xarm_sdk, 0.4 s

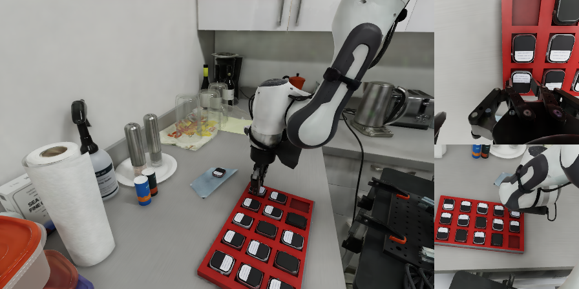R 489 145 33, 1 0 -100, -24 97 0, 41. Camera 248 645 483, 56 -67 -48, -76 -65 2
arm.set_servo_cartesian([488.7, 145.5, 33.4, -179.9, 0.4, -166.3])
arm.set_gripper_position(397)

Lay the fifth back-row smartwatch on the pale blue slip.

arm.set_servo_cartesian([505.2, 154.9, 68.9, -180.1, -0.2, -154.2])
arm.set_gripper_position(8)
